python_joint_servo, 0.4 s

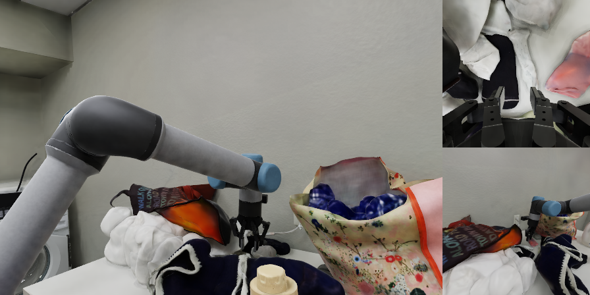R joints -187 -56 77 -111 -83 -33, 719 74 109, 1 12 -99, 44 -89 -10, 36. Camera 31 -507 444, 71 71 -1, 70 -71 -6
arm.servo_j([-3.266, -0.971, 1.337, -1.929, -1.453, -0.578])
arm.gripper.move(0.036)

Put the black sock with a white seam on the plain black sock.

arm.servo_j([-3.289, -0.977, 1.497, -2.031, -1.424, -0.693])
